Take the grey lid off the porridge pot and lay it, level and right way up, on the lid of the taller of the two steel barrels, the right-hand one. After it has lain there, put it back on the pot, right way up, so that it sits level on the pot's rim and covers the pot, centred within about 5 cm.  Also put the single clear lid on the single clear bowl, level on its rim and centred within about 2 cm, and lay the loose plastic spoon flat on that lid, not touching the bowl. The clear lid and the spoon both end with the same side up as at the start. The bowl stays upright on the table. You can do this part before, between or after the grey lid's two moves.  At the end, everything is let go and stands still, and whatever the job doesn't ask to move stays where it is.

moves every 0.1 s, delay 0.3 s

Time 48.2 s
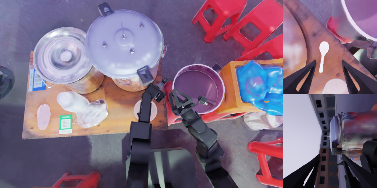C578 R532671290449496586492600500058e593728216 L523761309516597517573500432070e487711228

L500510502
L500514499
L499510498
L499509498
L500508500
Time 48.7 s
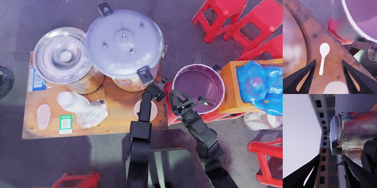C578 R532671290449496586492600500058e593728216 L523763310517597518573500432070e486710229

L500509500
L500507499e496493505
L500508498e496493505
L496509500500501503500
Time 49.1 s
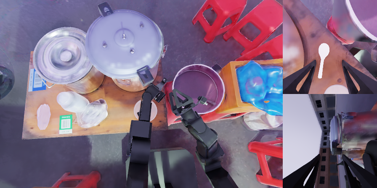C578 R532671290449496586492600500058e593728216 L523766310517597518573500432070e486708230

L497507499
L498504498
L499503498
L499503498
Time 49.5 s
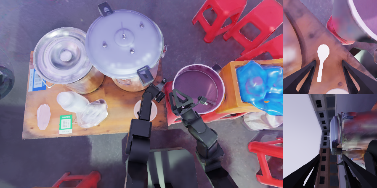C578 R532671290449496586492600500058e593728216 L523768310517597518573499432070e485707231

L499503498
L500503499
L500502499
L500503498
L500503498499500500460
L500502498499500500460
L500502498499500500460
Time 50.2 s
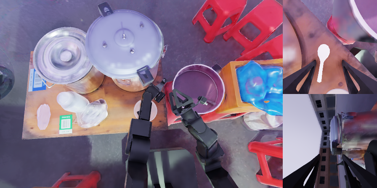C578 R532671290449496586492600500058e593728216 L523768310517597518573500432070e485706231

L501501499500500500466
L501501499500500500482
L502501499
L501501499500500500493
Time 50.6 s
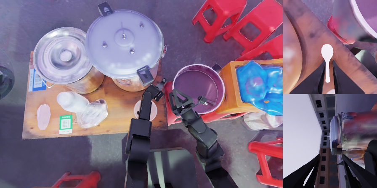C578 R532671290449496586492600500058e593728216 L523768311517597518573500432004e485706231

L501501499500500500493
L501501499500501500493
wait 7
L508491498
L515481496
L520467499
L524454505503500497493
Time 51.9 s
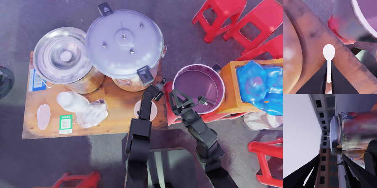C578 R532671290449496586492600500058e593728216 L522768310514598516573501432008e486707231

L523441510505500496493
L517437510505500496493
L500452499506498497493e491507494
L487469488505497498493e481518485
